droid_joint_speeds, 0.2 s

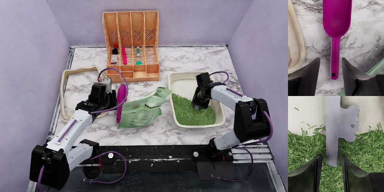R joints 10 86 47 -34 11 32, 270 -267 27, 30 -13 -94, -39 -92 0, 35. L joints -19 57 35 -24 4 -18, 250 205 96, 62 -26 -74, -11 -96 25, 38. Camera -176 61 928, 50 -2 -87, -2 -100 1

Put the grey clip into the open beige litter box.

[-0.03, -0.16, 0.27, -0.42, -0.01, -0.05, 0.58, -0.19, 0.13, -0.17, 0.24, -0.03, -0.16, 0.55]
